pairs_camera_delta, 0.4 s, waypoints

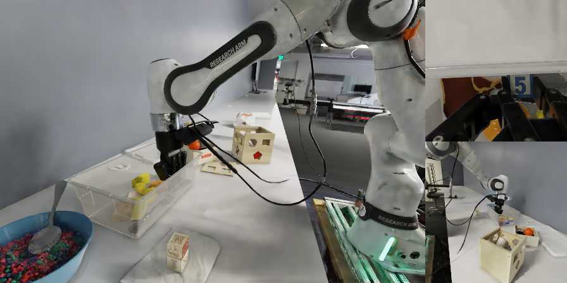R -113 129 613, 5 97 25, -38 25 -89, 30. Camera 354, 8 -95 -30

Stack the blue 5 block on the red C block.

position x=-1 y=-94 z=-49 rotation rx=-1.1 ry=-0.5 rz=-4.0 grip=-30
